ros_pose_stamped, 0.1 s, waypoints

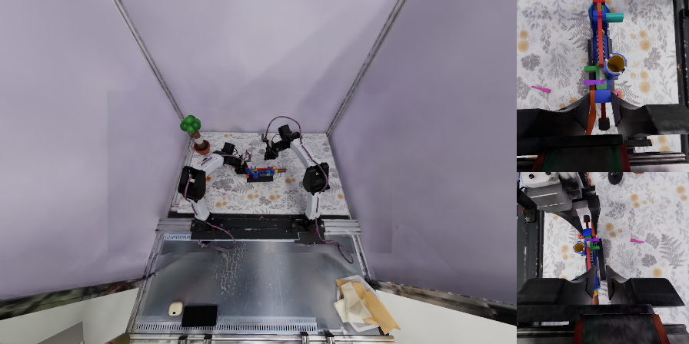R 387 -45 190, -2 83 -56, 99 -5 -11, 24. L 342 75 102, 2 -81 -58, -100 -5 3, 40. Camera -175 -4 972, 50 0 -87, 1 -100 0
right_pose: {position: {x: 0.3871, y: -0.0454, z: 0.1898}, orientation: {x: -0.659, y: -0.589, z: -0.304, w: 0.356}}
right_gripper: {position: 0.0237}
left_pose: {position: {x: 0.3418, y: 0.0750, z: 0.1023}, orientation: {x: 0.648, y: -0.609, z: 0.321, w: 0.325}}
left_gripper: {position: 0.0397}

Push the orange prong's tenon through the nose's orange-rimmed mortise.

right_pose: {position: {x: 0.3867, y: -0.0450, z: 0.1903}, orientation: {x: -0.659, y: -0.589, z: -0.302, w: 0.357}}
right_gripper: {position: 0.0224}
left_pose: {position: {x: 0.3408, y: 0.0750, z: 0.1041}, orientation: {x: 0.650, y: -0.612, z: 0.326, w: 0.313}}
left_gripper: {position: 0.0000}
